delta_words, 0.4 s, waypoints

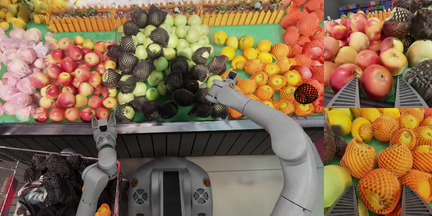R 338 1008 649, 41 78 47, 82 -10 -56, 99. L -310 1032 533, -27 42 87, 96 13 23, 79. Camera 1016, -2 87 49, 100 2 0

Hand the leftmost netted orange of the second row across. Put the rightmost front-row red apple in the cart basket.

R right 3 down 6 away 2 ccw 1 tipright 1 close 9 L left 2 down 3 away 4 tipaway 0 close 9
